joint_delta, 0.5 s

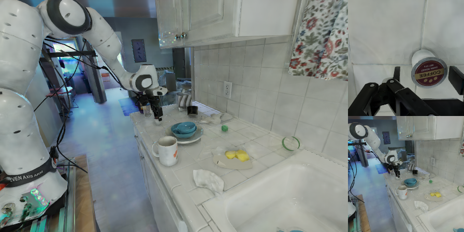R joints 25 29 -1 -115 3 151 25, 586 252 47, 11 5 -99, 4 100 6, 70. Camera 217 -603 439, 46 80 -39, 85 -52 -7

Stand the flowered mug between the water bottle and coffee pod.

R472367491436500414480501
